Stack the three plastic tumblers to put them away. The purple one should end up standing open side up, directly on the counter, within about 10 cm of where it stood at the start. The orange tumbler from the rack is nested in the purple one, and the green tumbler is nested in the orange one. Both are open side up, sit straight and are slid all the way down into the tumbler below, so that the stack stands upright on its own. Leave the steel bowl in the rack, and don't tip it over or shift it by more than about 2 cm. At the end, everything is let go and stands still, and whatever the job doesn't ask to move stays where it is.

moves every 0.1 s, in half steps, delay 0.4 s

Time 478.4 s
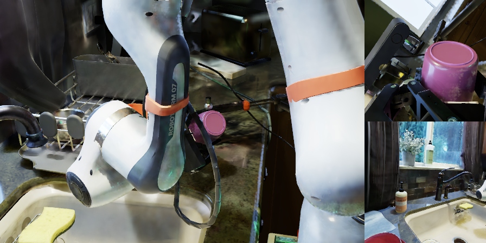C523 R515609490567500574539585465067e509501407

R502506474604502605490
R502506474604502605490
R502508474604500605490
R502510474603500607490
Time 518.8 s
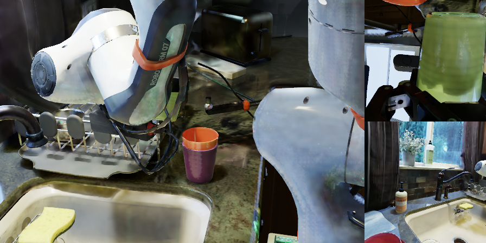C523 R496586493556529578418508556076e520493370

R524486497526498489490
R516486501522498490490
R509484502519498491490e472524483
R503484503518496492490e477522484
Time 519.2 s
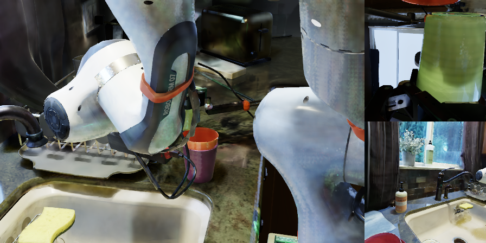C523 R505588488560513579420504560076e515497362

R501486501515496492490
R501488501514498494490
R500490500513498495490
R496490502511498497490
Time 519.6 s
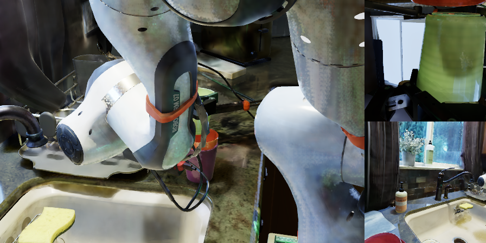C523 R510589486561504579421502561076e510501359

R493488502508498497490e490512491
R489488503507498498490e493508493
R486488504
R485492502
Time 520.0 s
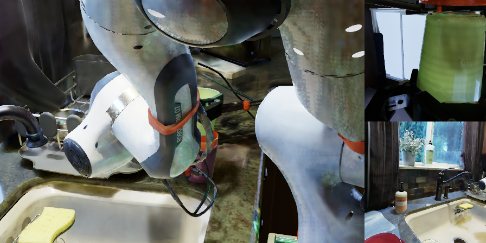C523 R512589486561498579421501561076e507504356

R485494502
R486496501
R487494502
R490494502
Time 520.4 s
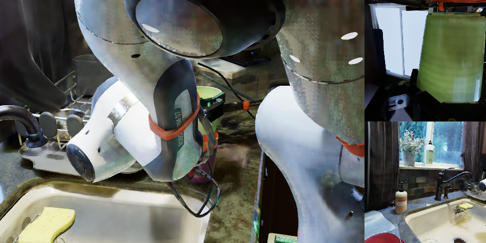C523 R513588486561496579421501561076e506506355

R496494502
R500496500
hold
hold
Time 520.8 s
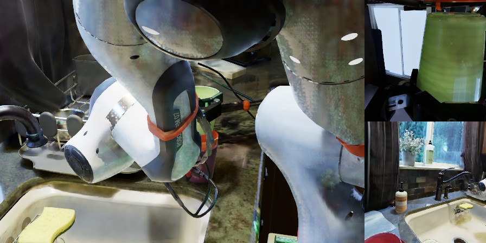C523 R512588486560495580420500560076e506506355

hold
hold
hold
R503516503
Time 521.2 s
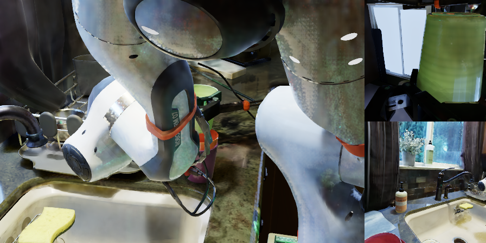C523 R511587486560495580420499560076e506506355

R503530506
R505548507
R503560506
R500566506e441558490
R500568506e438572479
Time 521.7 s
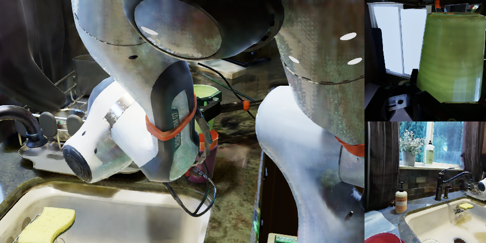C523 R511588486560495580420500560076e505507356

R499562507
R500554508
R502544510
R505536510e457574464
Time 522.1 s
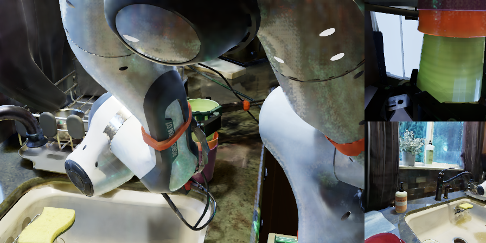C523 R512597486561496579421500561076e500509358

R510526512e467568459
R515516513
R525506517
R535502518
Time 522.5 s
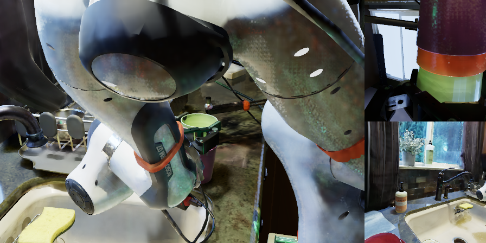C523 R512604486561496579421500561076e494516357

R545502519e481556461
R550502519e482558460
R548498519
R535496512
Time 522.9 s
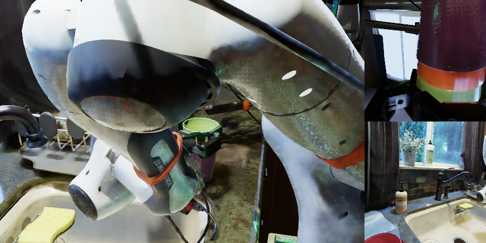C523 R513607487561495579421500561076e490522355

R530496508e491556454
R529496507e494556454
R529496507
R527496506
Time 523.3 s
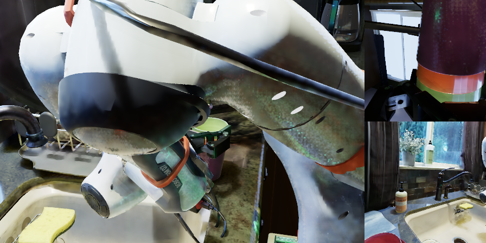C523 R518607489561495579421501561076e488526353

R527496506e495558455
R524496503e499556453
R517496502
R511496499
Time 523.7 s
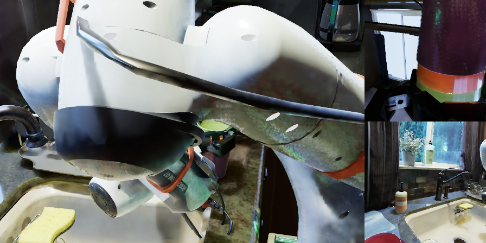C523 R520607491561495579421500561076e487531351

R510496498
R510496498
R510496498
R507496498
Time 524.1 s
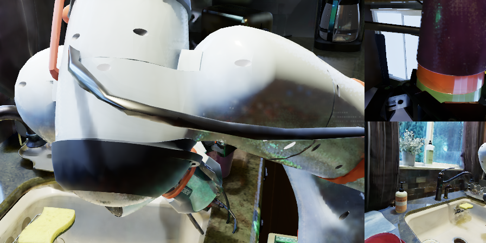C523 R523607491561494579421499561076e486535349

R504496498
R501496499
R500496500
R499496501
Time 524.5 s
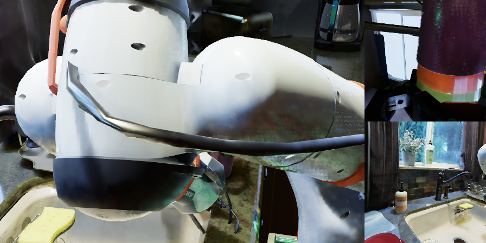C523 R523607491561495579421500561076e486537347

R500496503499500499514
R500496503499500499512
R499496501500500500512
R499498501500500500506
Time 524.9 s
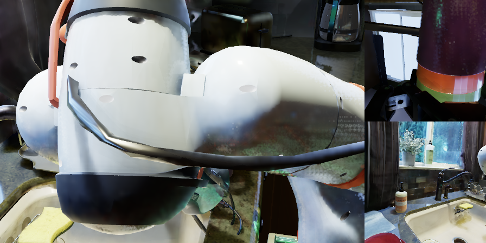C523 R524607491560495580420500560076e486539345

hold
hold
hold
hold
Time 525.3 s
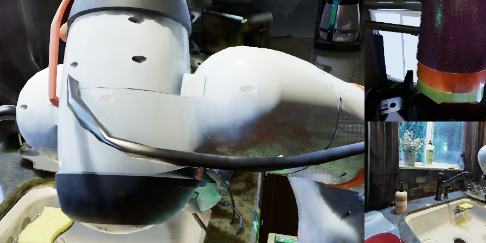C523 R524607491560495580420500560088e486538345

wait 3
R485498484
R474494469
R465488455
R465484446e545466460
R473486449e541470464
R484486455497506503500
R493484464499506501500
R500486470499508504500
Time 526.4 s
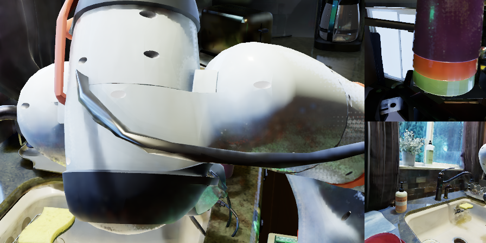C523 R520605489559494581419501559088e489537342

R503490473499508504500
R504492474499508504500
R504492474499506504500
R502492474499506504500
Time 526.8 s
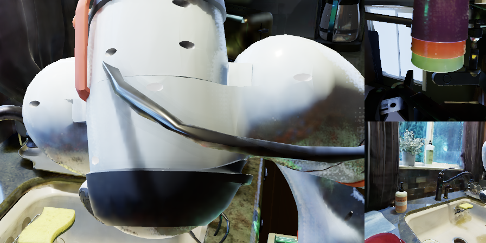C523 R515603483558494582418502558088e494534337

R503492476499506504500
R505496480499506504500
R509498484499506504500
R512500487499506504500
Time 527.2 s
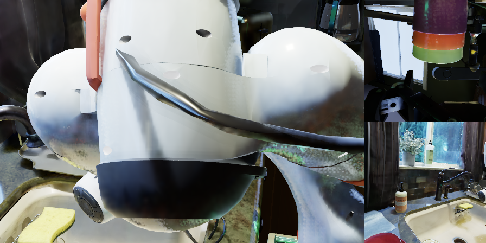C523 R513601481558494581419502558088e496532336

R512500490499508504500
R511500488499506504500
R509500490499506504500
R507500490
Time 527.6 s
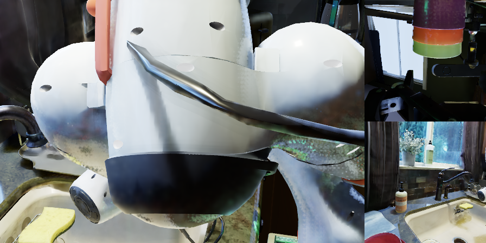C523 R512601480558494581418502558088e498530335

R504500493
R504500496
hold
hold
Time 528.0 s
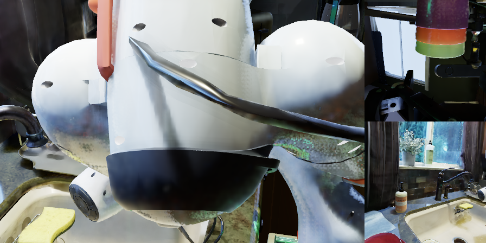C523 R513600479559495580420501559088e498530335

hold
hold
hold
hold
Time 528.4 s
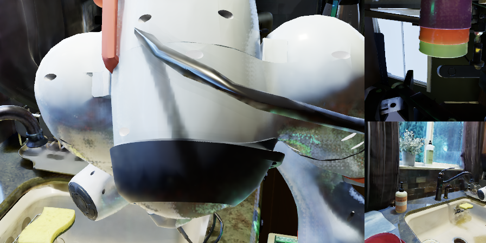C523 R514601478560496580420500560088e499529335

hold
hold
hold
hold
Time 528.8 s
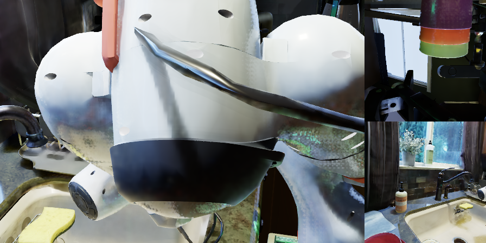C523 R514601478560496580420500560088e499528335

hold
hold
hold
hold
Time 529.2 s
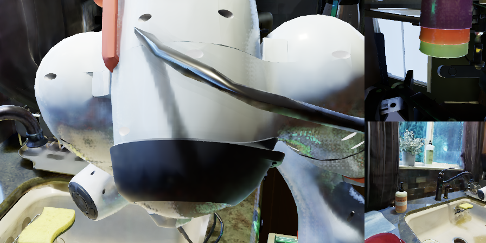C523 R514601478560496580420500560088e499528335

hold
hold
hold
hold
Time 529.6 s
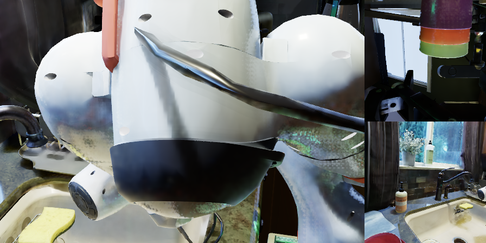C523 R514601478560496580420500560088e499528335

done
